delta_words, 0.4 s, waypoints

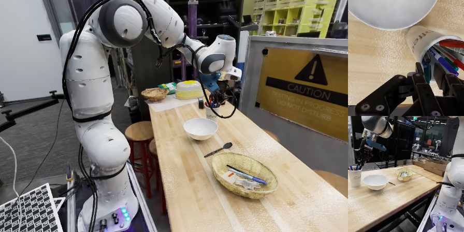R 209 382 859, 2 95 31, -41 -27 87, 24. Camera 543, -3 46 89, 100 6 0

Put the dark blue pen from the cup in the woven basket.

R right 4 down 10 away 6 tipright 1 close 1
